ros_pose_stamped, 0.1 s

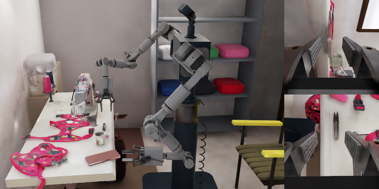R 497 -87 98, -3 50 -87, 100 6 0, 50. L 375 328 11, 100 -3 0, 0 0 100, 40. Base. Camera 336 1683 846, -4 -94 -34, -100 4 0
right_pose: {position: {x: 0.4972, y: -0.0866, z: 0.0977}, orientation: {x: -0.663, y: -0.703, z: -0.177, w: 0.186}}
right_gripper: {position: 0.0497}
left_pose: {position: {x: 0.3750, y: 0.3275, z: 0.0113}, orientation: {x: 0.508, y: 0.491, z: 0.492, w: 0.509}}
left_gripper: {position: 0.0403}
base: {forward: 0.0000, left: 0.0000, turn_left: 0.000}

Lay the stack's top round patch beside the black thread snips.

right_pose: {position: {x: 0.4971, y: -0.0867, z: 0.0976}, orientation: {x: -0.662, y: -0.704, z: -0.176, w: 0.187}}
right_gripper: {position: 0.0503}
left_pose: {position: {x: 0.3706, y: 0.3281, z: 0.0149}, orientation: {x: 0.508, y: 0.492, z: 0.492, w: 0.509}}
left_gripper: {position: 0.0419}
